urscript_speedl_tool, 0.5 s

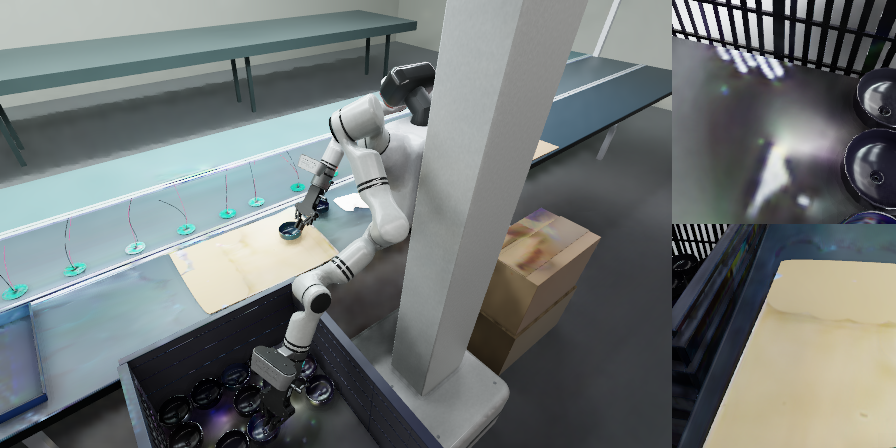R -115 719 941, -44 76 -47, -72 1 69, 12. L -147 861 399, -31 86 -41, -80 0 60, 13. Camera 790, 0 60 80, 100 0 0

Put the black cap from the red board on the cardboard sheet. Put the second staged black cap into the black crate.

speedl(in_tool([-0.078, -0.015, -0.082, -0.04, 0.02, 0.04]), a=5) # right
rq_move(204) # right
speedl(in_tool([-0.024, 0.046, -0.086, -0.23, -0.01, 0.41]), a=5) # left
rq_move(203) # left
